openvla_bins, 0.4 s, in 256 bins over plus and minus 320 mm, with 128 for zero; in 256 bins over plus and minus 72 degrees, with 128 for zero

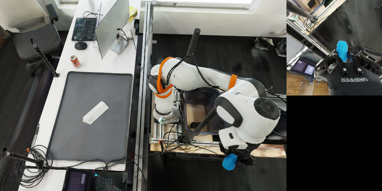R 365 265 760, 8 67 74, 75 45 -49, 36. Camera 1463, 0 -46 -89

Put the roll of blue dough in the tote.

128 128 128 128 128 128 0
